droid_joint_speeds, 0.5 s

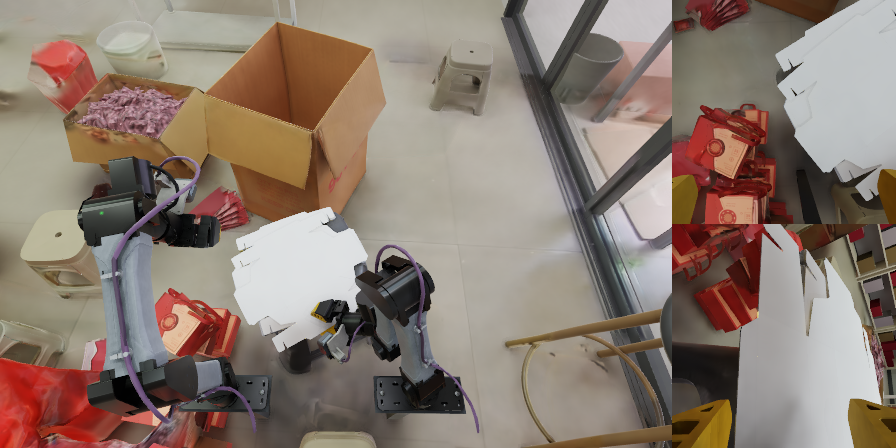R joints 33 118 7 79 -42 -89, 175 16 499, 16 90 -40, 46 28 84, 57. L joints 14 77 98 -85 8 16, 270 275 809, 45 -3 -89, -6 -100 0, 92. Camera -113 -43 1435, 54 1 -84, 1 -100 -1

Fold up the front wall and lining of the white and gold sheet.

[0.00, -0.17, -0.03, -0.15, -0.02, 0.00, 0.86, 0.00, 0.00, 0.00, 0.00, 0.00, 0.00, 0.00]
